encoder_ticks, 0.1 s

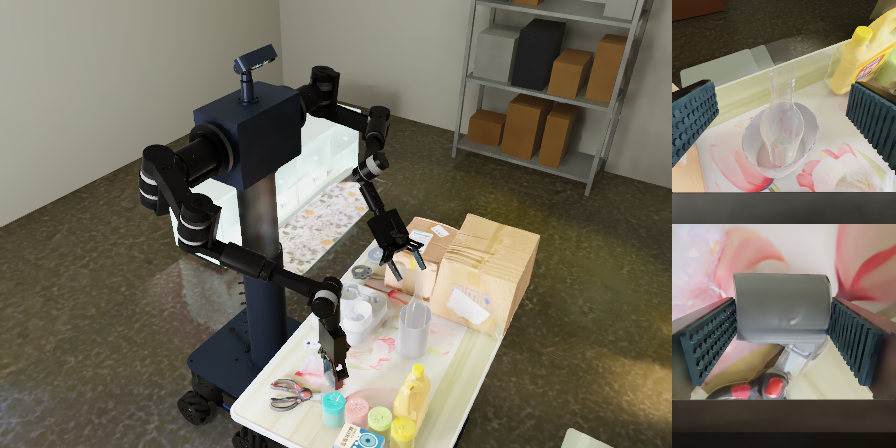R joints -19 68 -41 83 72 -42, 547 -328 47, 1 0 -100, 89 -47 1, 59. L joints 7 85 -69 139 -52 122, 632 -31 274, 73 -29 -62, -37 -93 -1, 83. Camera 1215 -1298 1400, -46 68 -56, 83 56 0
1833,2826,1585,2996,2863,1571,59,2131,3015,1261,3627,1451,3433,83

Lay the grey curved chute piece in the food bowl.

1836,2801,1546,2990,2866,1591,54,2131,3015,1261,3627,1451,3433,84
